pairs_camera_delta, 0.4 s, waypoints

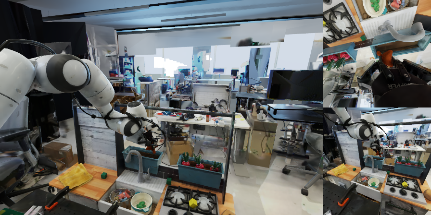R -68 249 978, 20 78 59, -86 -15 49, 38. Camera 840, 0 -97 -26

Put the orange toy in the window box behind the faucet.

position x=-7 y=+1 z=+23 rotation rx=+0.0 ry=+1.5 rz=+0.3 grip=-38
